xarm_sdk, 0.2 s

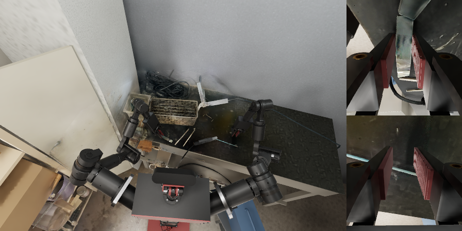R 438 -429 92, -2 3 -100, -2 -100 -2, 25. L 416 109 28, -18 -42 -89, 92 -40 1, 19. Camera -187 6 1314, 52 2 -85, 7 -100 2
right.set_servo_cartesian([438.3, -429.3, 92.1, -178.6, 1.4, -1.0])
right.set_gripper_position(246)
left.set_servo_cartesian([415.6, 109.3, 28.4, 179.7, 27.0, 66.3])
left.set_gripper_position(186)

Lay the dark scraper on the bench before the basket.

right.set_gripper_position(247)
left.set_servo_cartesian([416.6, 112.6, 24.4, 180.1, 26.6, 66.6])
left.set_gripper_position(17)
